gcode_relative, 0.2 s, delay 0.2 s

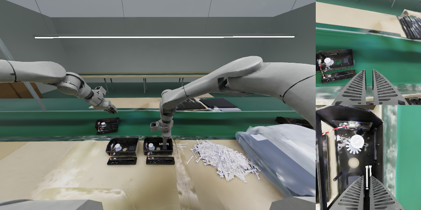R 354 -24 27, 14 0 -99, 99 0 14, 14. L 477 355 227, 57 -16 -81, -3 -98 17, 19. Base. Camera -121 25 595, 89 0 -46, -1 -100 0

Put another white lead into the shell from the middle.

T1 G91 G1 X-5.6 Y-2.3 Z32.0 A0.1 B0.2 C0.1 S15.2
T2 G91 G1 X0.0 Y0.0 Z0.0 A0.0 B0.0 C0.0 S20.4
